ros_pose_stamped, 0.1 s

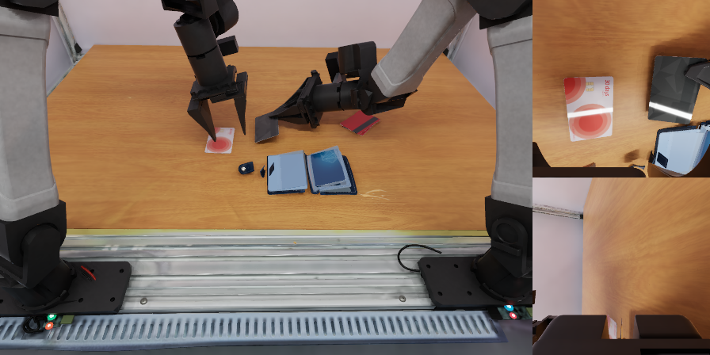R 377 -12 31, 42 83 -37, -1 -41 -91, 1. L 284 81 58, -4 -27 -96, 0 -96 27, 57. Camera -196 31 425, 70 -3 -71, -3 -100 2
right_pose: {position: {x: 0.3769, y: -0.0119, z: 0.0309}, orientation: {x: -0.820, y: 0.119, z: -0.176, w: 0.532}}
right_gripper: {position: 0.0013}
left_pose: {position: {x: 0.2842, y: 0.0814, z: 0.0583}, orientation: {x: 0.990, y: -0.003, z: -0.021, w: 0.136}}
left_gripper: {position: 0.0572}

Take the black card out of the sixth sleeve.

right_pose: {position: {x: 0.3751, y: -0.0087, z: 0.0177}, orientation: {x: -0.833, y: 0.127, z: -0.169, w: 0.512}}
right_gripper: {position: 0.0113}
left_pose: {position: {x: 0.2980, y: 0.0926, z: 0.0521}, orientation: {x: 1.000, y: 0.002, z: -0.007, w: 0.028}}
left_gripper: {position: 0.0679}
